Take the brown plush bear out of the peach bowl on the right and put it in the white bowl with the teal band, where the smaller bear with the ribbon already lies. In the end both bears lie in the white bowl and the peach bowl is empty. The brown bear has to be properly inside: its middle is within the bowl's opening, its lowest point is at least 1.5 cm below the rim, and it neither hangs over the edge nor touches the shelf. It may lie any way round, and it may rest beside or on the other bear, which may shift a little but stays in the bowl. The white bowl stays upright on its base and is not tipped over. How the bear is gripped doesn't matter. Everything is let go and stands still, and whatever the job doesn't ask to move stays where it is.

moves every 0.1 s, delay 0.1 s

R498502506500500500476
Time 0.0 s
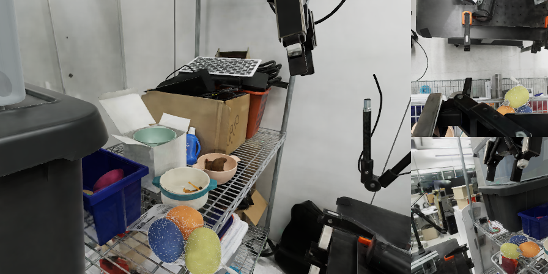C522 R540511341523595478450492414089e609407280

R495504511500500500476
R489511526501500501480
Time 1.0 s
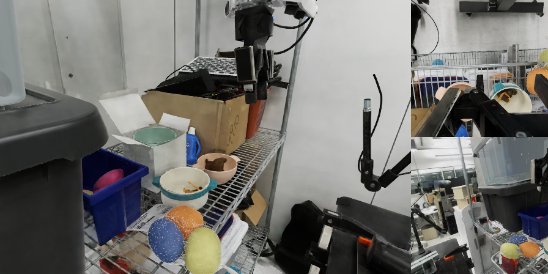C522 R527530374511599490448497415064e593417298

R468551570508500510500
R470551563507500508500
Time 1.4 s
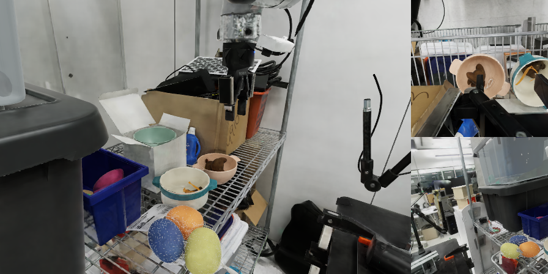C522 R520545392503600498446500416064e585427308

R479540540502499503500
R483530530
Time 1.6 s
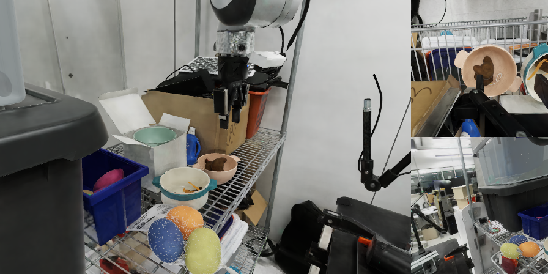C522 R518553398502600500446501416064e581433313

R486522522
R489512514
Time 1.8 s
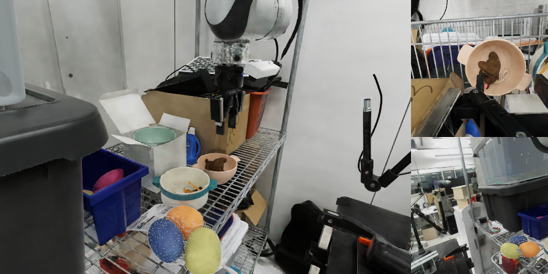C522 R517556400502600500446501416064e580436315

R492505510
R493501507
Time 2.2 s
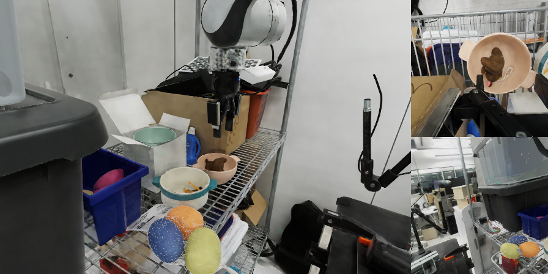C522 R515557402501600500446501416064e579438316

R497500504
R497501503
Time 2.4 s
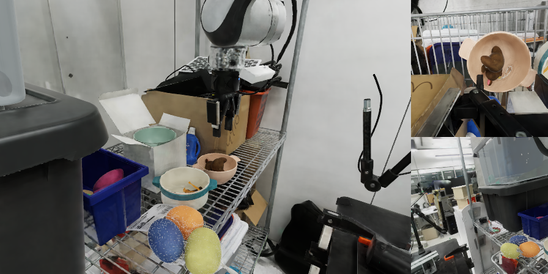C522 R515557402501600500447501415064e579438316

R498502502
R499502501
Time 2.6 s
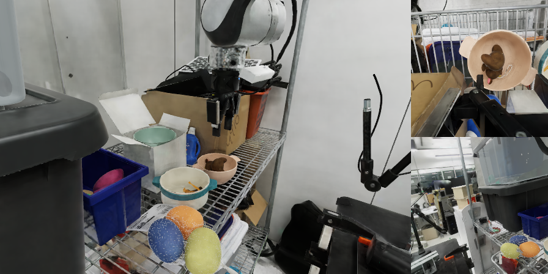C522 R515557403500600500447500415064e579438317

hold
hold
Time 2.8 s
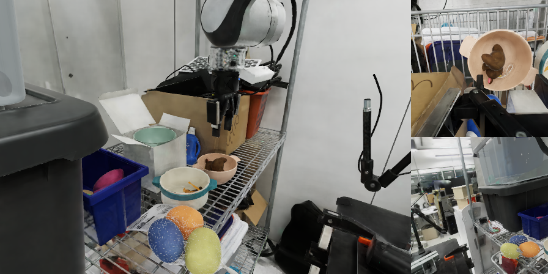C522 R515557403500600500447500415064e579438317

hold
hold
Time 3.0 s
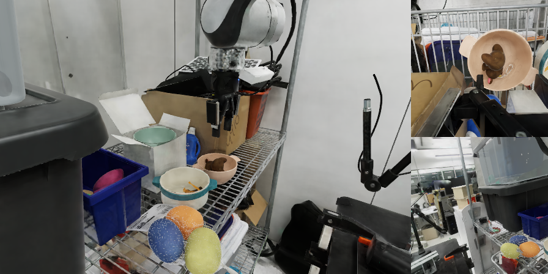C522 R515557403500600500447500415064e579439317

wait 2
R500504501
R499509502
R499522505501498502500
R497533509502497503500
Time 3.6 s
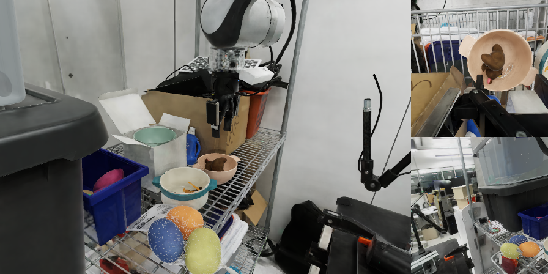C522 R514559403500600500448500415064e579439318

R498542509502496504500
R499546508503496505500
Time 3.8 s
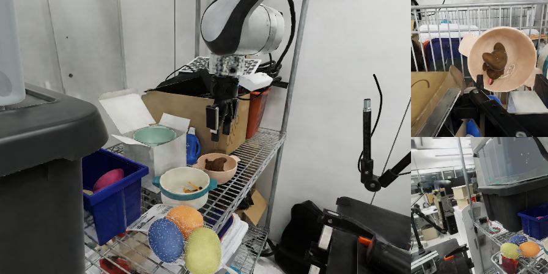C522 R514566405497600501450500414064e578443320

R499544505502497504500
R499540502502498503500
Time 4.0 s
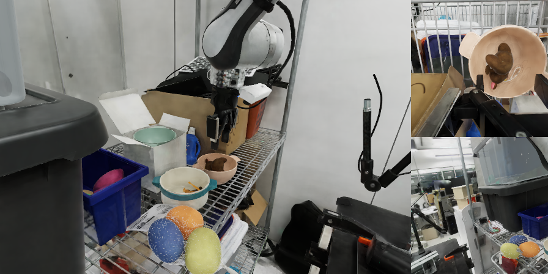C522 R514571406495600502451500413064e578445321

R499534500
R498530499
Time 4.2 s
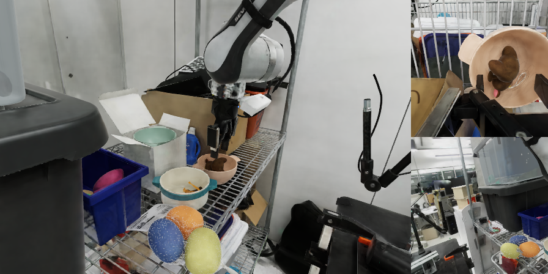C522 R514577406494600503451500413064e577448323

R498525499
R498522501
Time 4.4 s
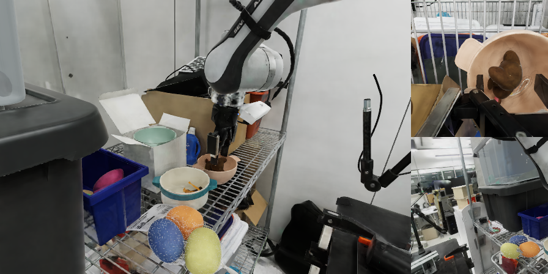C522 R514581405494600503451500413064e576450324

R498518502
R498516502
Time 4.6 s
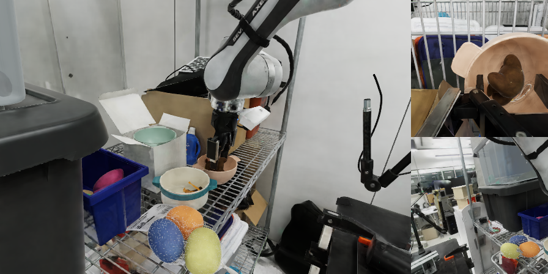C522 R514584405494600503451500413064e576452325

R498512502
R498509502
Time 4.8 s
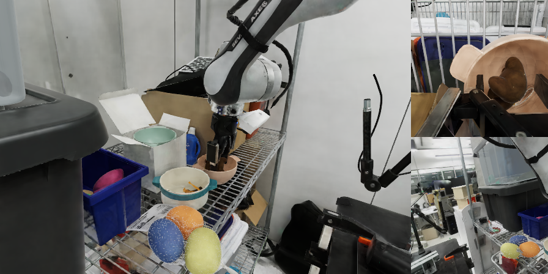C522 R514587405494600503451500413064e575454325

R498505502
R498503502
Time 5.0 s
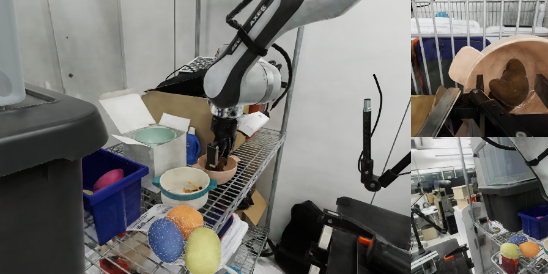C522 R514587405494600503451500413064e575454325

R498501501
hold
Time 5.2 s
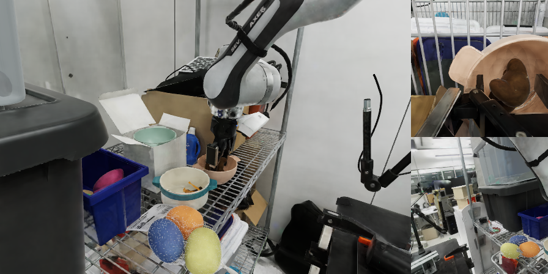C522 R514587406494600503451500413064e575454325

hold
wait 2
R500501500500500500460
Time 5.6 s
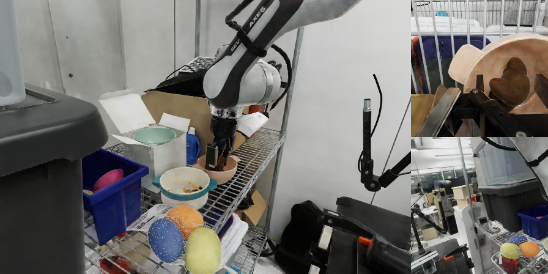C522 R514587406494600503451500413064e575454325

R500501500500500500460
R500500500500500500460
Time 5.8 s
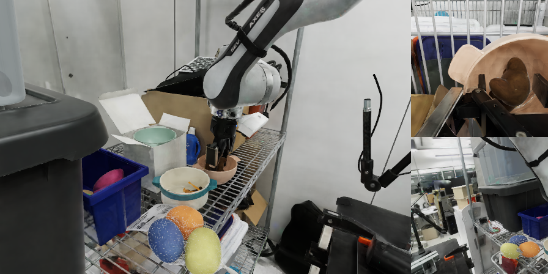C522 R514587406494600503451500413049e575455326

R500500500500500500460
R500499500500500500460
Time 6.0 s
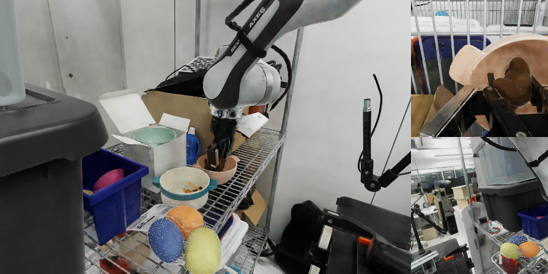C522 R514587406494600503451500413037e575455326

R500499500500500500462
R500495500500500500463
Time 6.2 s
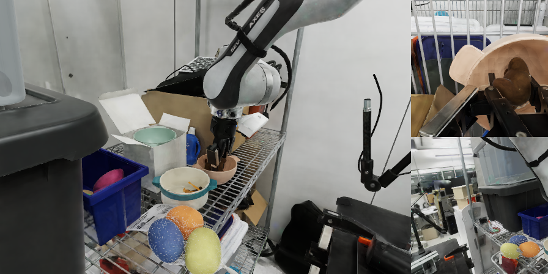C522 R514587406494600503451500413037e575455326

R500491500500500500463
R500480500
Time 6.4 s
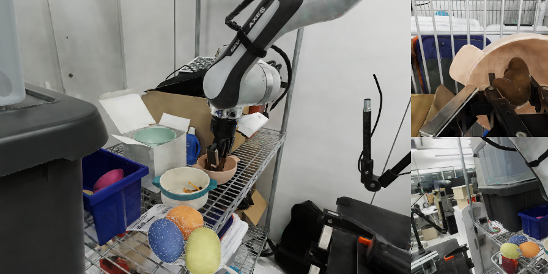C522 R514587406494600503451500413037e575455326

R501470499
R501454495
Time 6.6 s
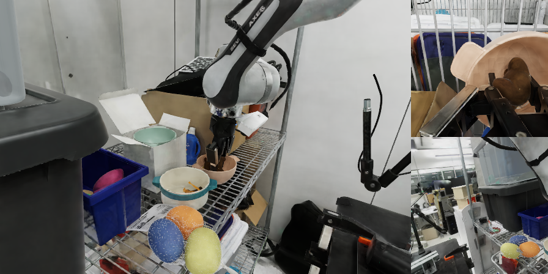C522 R513585407493600504451500413037e575454325

R501441490
R496434475498503498490
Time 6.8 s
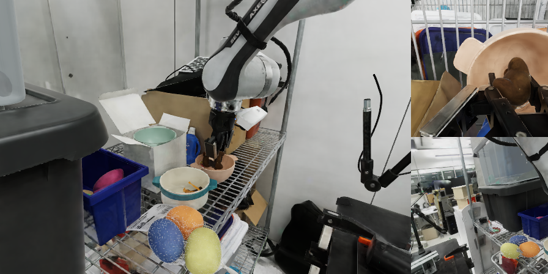C522 R511579408492599505452501413037e576451324

R490433461497507497490
R481447443497515497490
